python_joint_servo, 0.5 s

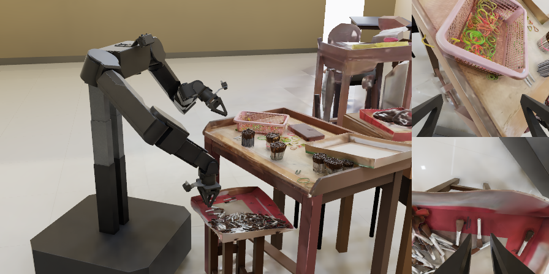R joints -64 27 113 -74 98 10 -51, 430 -163 -190, -1 -1 -100, -70 71 0, 23. L joints 17 -36 -43 136 22 80 -67, 368 224 65, 78 -3 -63, 27 -89 37, 99. Camera 998 -1725 695, -33 88 -34, 94 35 0
right.servo_j([-1.116, 0.474, 1.975, -1.289, 1.716, 0.183, -0.893])
right.gripper.move(0.023)
left.servo_j([0.294, -0.632, -0.757, 2.368, 0.381, 1.401, -1.175])
left.gripper.move(0.099)

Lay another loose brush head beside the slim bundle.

right.servo_j([-1.108, 0.466, 1.972, -1.268, 1.718, 0.171, -0.882])
